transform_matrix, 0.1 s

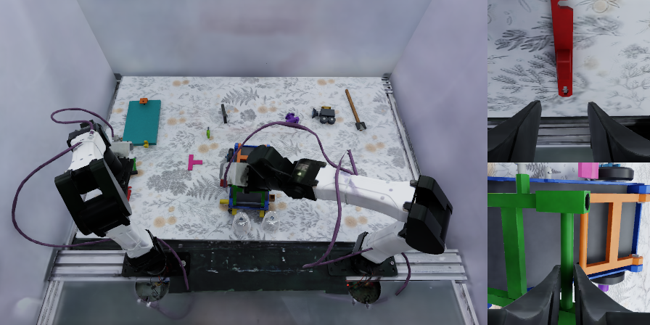R 219 17 150, 43 55 -71, 87 -6 49, 9. L 207 434 68, 0 0 -100, -6 -100 0, 35. Camera -194 36 937, 50 1 -86, 0 -100 -1
right matrix: -0.227 0.872 0.434 0.219 0.833 -0.057 0.550 0.017 0.505 0.486 -0.713 0.150; gripper: 0.009
left matrix: 0.998 -0.062 -0.003 0.207 -0.062 -0.998 0.001 0.434 -0.003 -0.001 -1.000 0.068; gripper: 0.035

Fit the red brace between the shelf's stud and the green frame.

right matrix: -0.303 0.771 0.560 0.223 0.811 -0.100 0.576 0.023 0.500 0.629 -0.595 0.170; gripper: 0.006
left matrix: 0.998 -0.063 -0.003 0.207 -0.063 -0.998 0.000 0.434 -0.003 0.000 -1.000 0.068; gripper: 0.036
